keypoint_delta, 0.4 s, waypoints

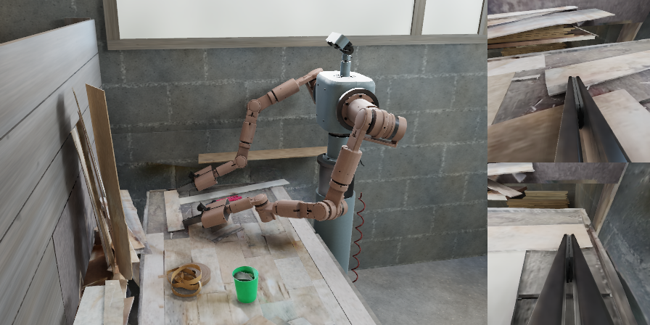R -307 851 1943, -91 40 -13, -15 -1 99, 0. L -235 852 1613, -93 36 8, 9 0 100, 0. Camera 870, 0 34 94, 100 0 0

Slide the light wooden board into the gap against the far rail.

R500500500500500500500500500 L495500499499499500499500500
